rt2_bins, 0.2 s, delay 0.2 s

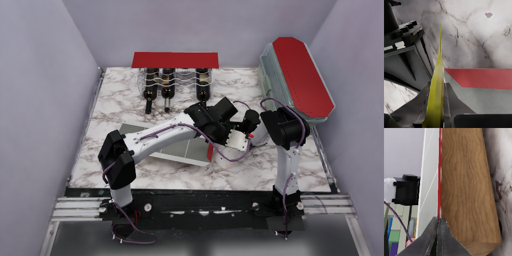R 299 -41 72, 10 99 -3, 22 -5 -98, 2. L 234 -75 156, 8 -52 -85, -88 37 -31, 7. Camera -110 43 852, 49 -1 -87, -1 -100 0

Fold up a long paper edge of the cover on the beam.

0 128 128 128 128 128 128 255 125 129 124 131 132 128 255
